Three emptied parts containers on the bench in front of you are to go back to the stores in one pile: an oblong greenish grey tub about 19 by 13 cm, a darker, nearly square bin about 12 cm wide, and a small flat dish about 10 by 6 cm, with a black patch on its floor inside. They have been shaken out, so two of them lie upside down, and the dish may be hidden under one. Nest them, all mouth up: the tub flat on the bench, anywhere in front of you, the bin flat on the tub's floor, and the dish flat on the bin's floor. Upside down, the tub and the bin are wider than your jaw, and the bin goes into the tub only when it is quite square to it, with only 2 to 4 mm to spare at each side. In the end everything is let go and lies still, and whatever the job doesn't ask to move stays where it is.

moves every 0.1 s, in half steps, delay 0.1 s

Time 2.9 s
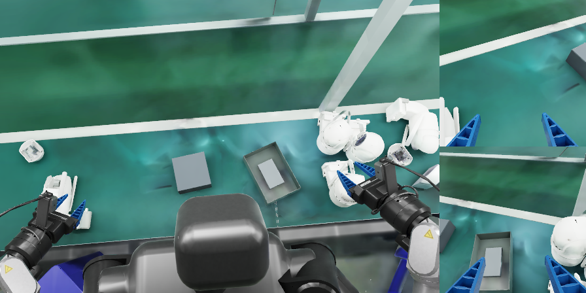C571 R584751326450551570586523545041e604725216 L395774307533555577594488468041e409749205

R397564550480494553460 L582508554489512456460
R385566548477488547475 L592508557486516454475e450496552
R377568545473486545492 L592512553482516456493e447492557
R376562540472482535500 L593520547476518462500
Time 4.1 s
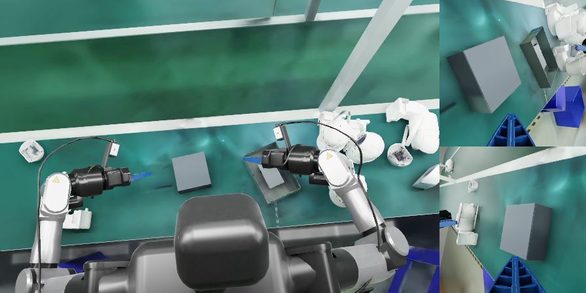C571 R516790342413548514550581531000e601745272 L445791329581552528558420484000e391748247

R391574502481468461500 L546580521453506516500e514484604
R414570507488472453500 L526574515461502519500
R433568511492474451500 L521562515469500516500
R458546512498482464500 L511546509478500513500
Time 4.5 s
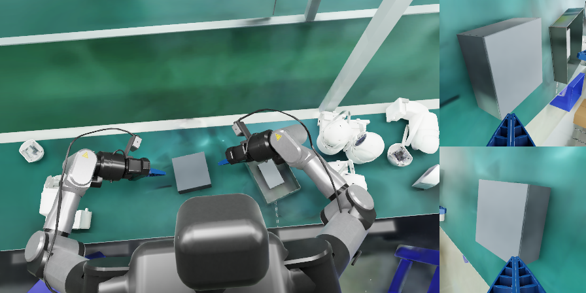C571 R497806342431572490566568531000e584746296 L453806333575566508565425508000e394747266

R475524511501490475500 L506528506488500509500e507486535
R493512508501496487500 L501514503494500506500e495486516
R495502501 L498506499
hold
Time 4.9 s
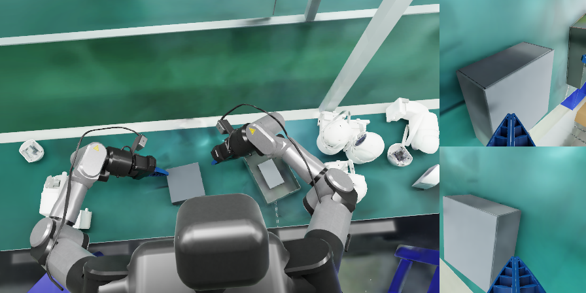C571 R493811344443581486573558536000e573743305 L454811334571570502569429514000e397745272

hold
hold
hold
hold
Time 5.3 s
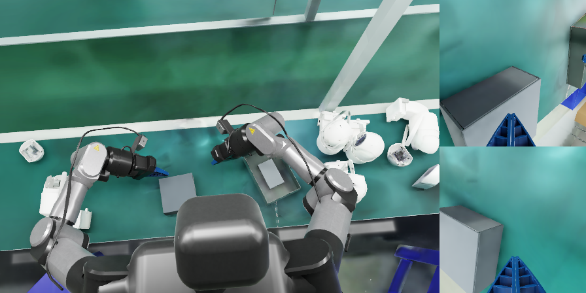C571 R493811344443581486573558536000e573743304 L454812334571570502569429514000e396745272

hold
R490500482500502504500 L489500484501500503500
R480500463498502508500 L479500464499502506500
R466502428496502514500 L458502430496506514500
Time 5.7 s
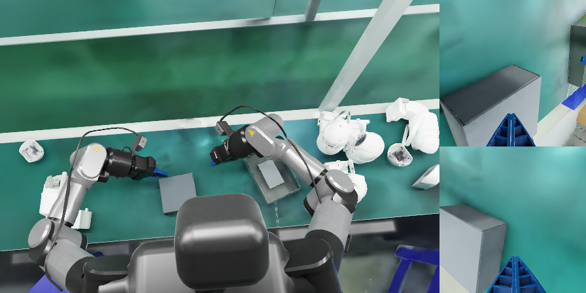C571 R491811340441580486572560535000e574745302 L452811331569572501571431514000e394744269

R452502406496504519500 L446500407496508519500
R459504413495504516500 L452502420496506514500
R473504437496502511500 L467504443497504510500e466462468
R489502472 L485500475e479472488
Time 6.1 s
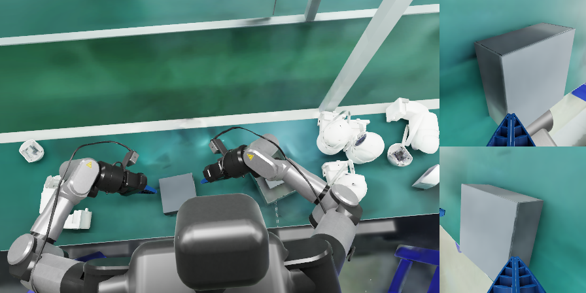C571 R483811324433573485566568532000e578751294 L444811316562578497578439512000e387739261

R496500491 L494502487
hold
hold
hold
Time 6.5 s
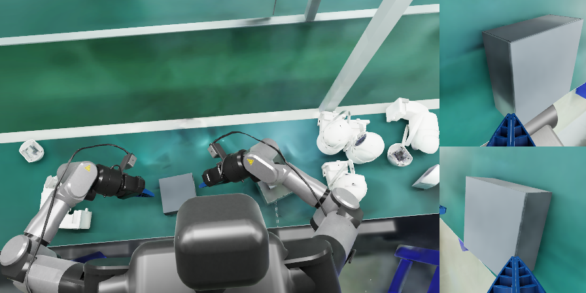C571 R482812323432572485566568532000e578752293 L443811315561579496579440512000e385737260

hold
R497516501 L504516500
R496532500 L509532501
R490554497 L511554502
R487566495 L514564504
R488554493 L515550502
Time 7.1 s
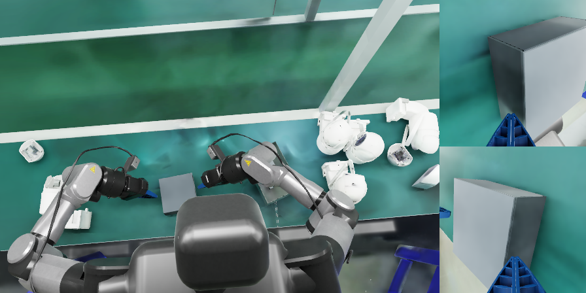C571 R481819323432572486565568532000e576754292 L444819315561579496579440512000e387741261

R489534496 L514530504
R488516497 L510512506
R490506497 L511504504
R489500498 L509500505
